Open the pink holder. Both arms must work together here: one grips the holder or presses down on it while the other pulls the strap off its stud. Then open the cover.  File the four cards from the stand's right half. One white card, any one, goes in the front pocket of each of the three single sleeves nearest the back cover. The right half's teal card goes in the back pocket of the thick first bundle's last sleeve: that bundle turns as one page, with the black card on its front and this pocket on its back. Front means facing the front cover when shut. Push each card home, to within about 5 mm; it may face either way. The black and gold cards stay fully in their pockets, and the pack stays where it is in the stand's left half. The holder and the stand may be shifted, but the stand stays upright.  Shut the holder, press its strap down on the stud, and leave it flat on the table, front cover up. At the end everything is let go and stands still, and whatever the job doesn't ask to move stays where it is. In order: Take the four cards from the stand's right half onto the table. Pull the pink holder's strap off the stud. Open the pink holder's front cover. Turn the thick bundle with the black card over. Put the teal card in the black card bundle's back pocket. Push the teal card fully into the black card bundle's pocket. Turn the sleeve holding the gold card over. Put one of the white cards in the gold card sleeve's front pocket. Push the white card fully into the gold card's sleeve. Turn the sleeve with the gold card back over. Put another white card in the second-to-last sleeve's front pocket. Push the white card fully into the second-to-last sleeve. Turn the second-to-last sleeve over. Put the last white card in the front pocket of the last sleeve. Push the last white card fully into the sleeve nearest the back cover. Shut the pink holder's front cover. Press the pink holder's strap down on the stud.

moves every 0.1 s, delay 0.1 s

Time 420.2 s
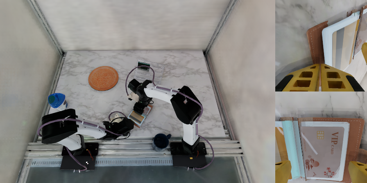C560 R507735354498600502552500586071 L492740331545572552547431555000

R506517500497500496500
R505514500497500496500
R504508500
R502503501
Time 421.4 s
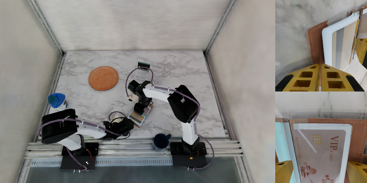C560 R508739354501600501552499585065 L492740330545572552547431555000

R501503500
R502502499
R502502499
R503502499
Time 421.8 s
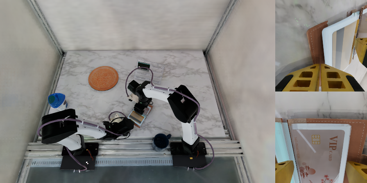C560 R508739354502600502552498586064 L492740330545572552547431555000

R502502499501501499495
R502502498500501499495
R501502497500501499495
R501502497
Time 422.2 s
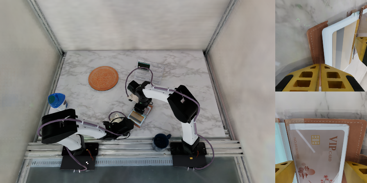C560 R509739355503600503551496586059 L492740330545572552547431555000

R501501497
R501501497
R501501497
R500502497499501500495
R500502497499501500495
R500501497499501500495
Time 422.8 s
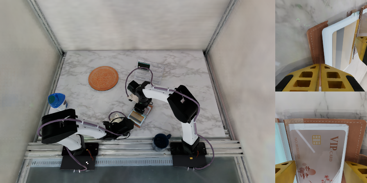C560 R509739355503600504551495586057 L492740330545572552547431555000

R500501497499501500508
R500501497
R500501497
R500501497
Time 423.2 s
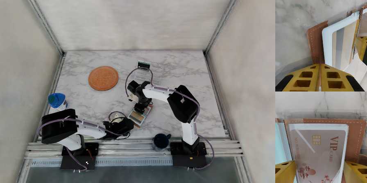C560 R509739355503600504551495586057 L492740330545572552547431555000

R500501497
R500501498
R500501498
R500501497
R499501497
R500501497
R500502497499501500514
R500502496
R500502495499501501510
R499503494497501501500
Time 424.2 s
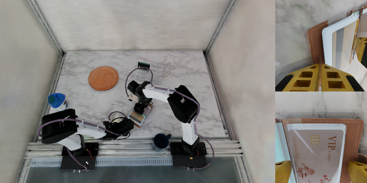C560 R509739355504600505552494585070 L492740330545572552547431555000

R500493493497501501508
R500484493497501501508
R502477493490500508510 L500489501500501500500
R506469494483500515506 L499477501500502501500
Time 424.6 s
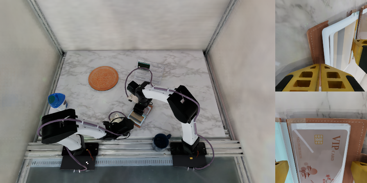C560 R508739354503600503551495586078 L492740330545572552547431555000

R509465493476499521507 L498473509503513503500
R511461492473498525500 L500470519507524504500
R508459488472496528506 L510464531512532500500
R505459484471494530500 L518460532515539497500
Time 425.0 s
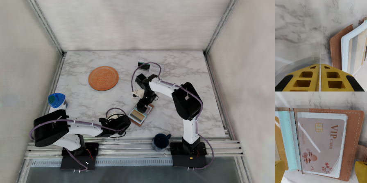C560 R513735356487598484553521583086 L484740331540581544561441553000

R502466481471494530506 L524457532517544495500
R499472480471493530500 L528453535519546494500
R497485480478494524500 L530449538521547493500
R495493483486496518500 L529450539522548493500
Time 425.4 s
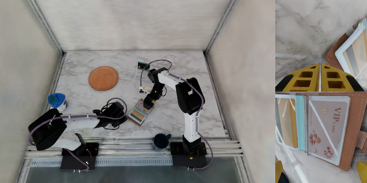C560 R518732354468586460543551574092 L481738338547584528579446528000

R492489487493497513500 L526459539521548495500
R492487488495499510500 L524466538521547496500
R493487490495500508500 L529479532520538495500
R493487490495500507500 L535490527519529493500
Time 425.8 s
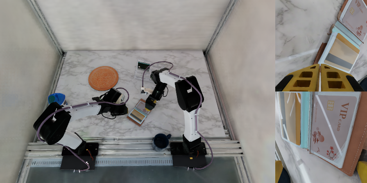C560 R518733353463581455537558573092 L484733346554584512584447491000

R493487490495500507500 L539499522517518491500
R492487490495500507500 L542501525516511490500
R493488490495501506500 L542488530517506487500
R494489492496501504500 L539479533518504486500
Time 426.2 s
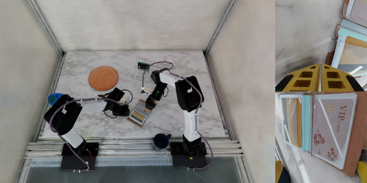C560 R518732353461580454535559573092 L487740345552585502583449477000

R495490492496501504500 L531479530516502488500
R497491495497501502500 L528479529516502489500
R499492498 L527480528515502489500
R500494500 L526480528515502489500
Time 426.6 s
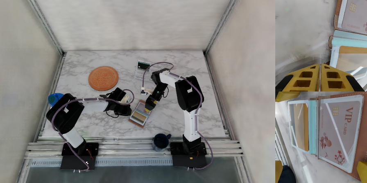C560 R517731351458576451534563570092 L489740345554584502582448475000

R500496501 L524480528515501490500
R499496503 L521480525514500490500
R499497503 L518481523512500491500
R500497503 L515483520510500492500
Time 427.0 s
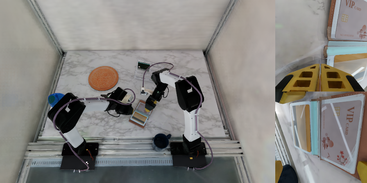C560 R517731350458576450534564569092 L492739348557582505580447471000

R499497504 L512486517508499493500
R499497504 L508490511506499495500
R499497503 L504494507504499497500
R499497504 L501497504
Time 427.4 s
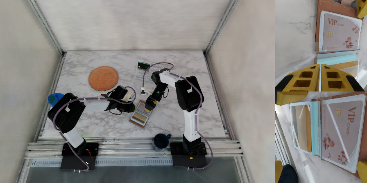C560 R517731350458576450534564569092 L495736352561578511576445467000

R499497503 L499499501
R500499503
L498500499
L498501499
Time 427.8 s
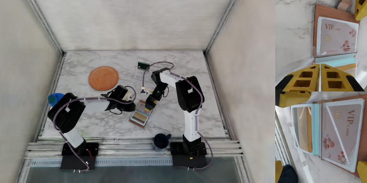C560 R517730351458576451534563570092 L496735353562577512576444466000

L498501498
L498501498
L498501498
L498500498
L498501498
L498500498
L498501498
L499500498
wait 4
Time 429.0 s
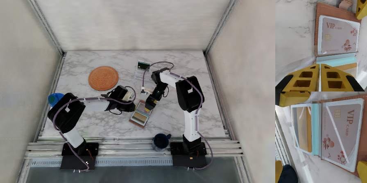C560 R517730351458576451534563570092 L496735352562578512576445466000

hold
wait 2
R504501500501496500500 L504503499499497501500
R508501500501492500500 L509504499499494501500
R511502499501490500500 L512505500499493500500
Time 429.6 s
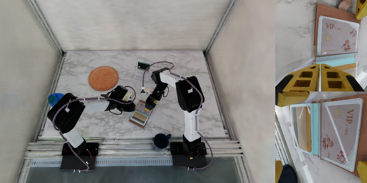C560 R517730351459577451533562571092 L496735352562578513577445468000

R510502496499491500500 L512506502500493500500
R509505493497494500500 L510508505501494499500
R507505493496496499500 L508510506501494500500
R506506494495498499500 L506514505501496500500
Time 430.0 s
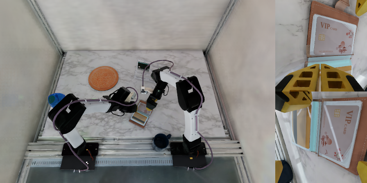C560 R518729352461579452528560575092 L499735351561578516578444472000

R505506494495498499500 L505517505
R505506495495499499500 L503518504
R504506496496499499500 L503515503
R503505496497499499500 L503512502
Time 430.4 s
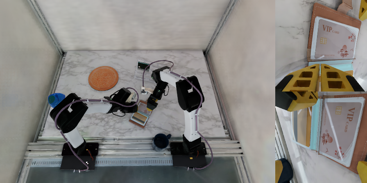C560 R519729351462578450527561574092 L499737352561578517579444474000

R501503498 L503510503
R500501498 L503510502
L502511502
L502511501
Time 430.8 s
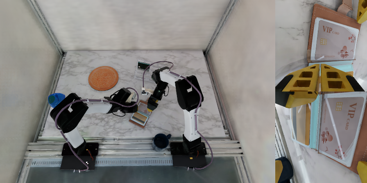C560 R519730351463577448527562573092 L500737352561577518579444474000

L502509501
L502505501
L501503499
L500503498
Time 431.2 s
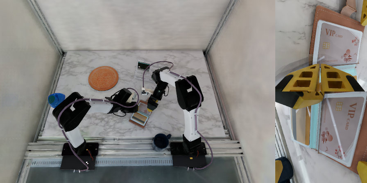C560 R519730351463577448527562573092 L500739353561577519579444474000

L499502497
L499502497
L499502497
L499502498
L499502498
L499502498
L499502498
L499502498
L499502498
L499502499
L499502499
L499502498
L499502499
L499502499
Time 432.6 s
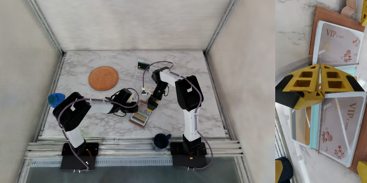C560 R519730351463577448527562573092 L500739353561577519579445473000

L499502499
L499502499
L499502499
L499498499
L500495498
L501495500
L501495501
L501497501
L501499501
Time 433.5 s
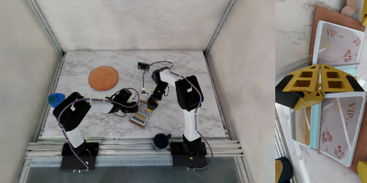C560 R519730351463577448527562573092 L500739353560578519579445474000

L502500501
L501502501
L501502501
L501502501
